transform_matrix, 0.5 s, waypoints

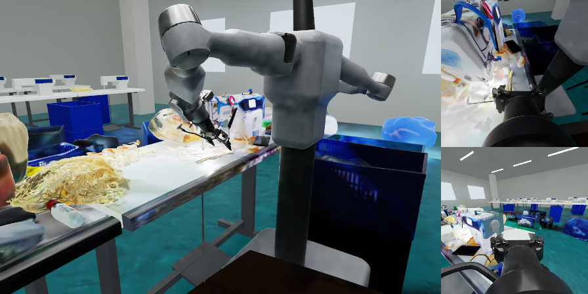R 302 -561 204, 83 49 -27, 50 -87 -2, 88. L 263 114 52, -5 -67 -74, -99 10 -3, 88. Camera -383 1030 362, 56 -78 -27, -81 -58 0
right matrix: 0.240 0.500 0.832 0.302 0.115 -0.866 0.487 -0.561 0.964 -0.021 -0.265 0.204; gripper: 0.088
left matrix: -0.094 -0.994 -0.051 0.263 -0.739 0.104 -0.666 0.114 0.667 -0.026 -0.744 0.052; gripper: 0.088

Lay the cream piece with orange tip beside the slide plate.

left matrix: -0.183 -0.970 -0.157 0.231 -0.724 0.241 -0.646 0.090 0.665 -0.004 -0.747 0.038
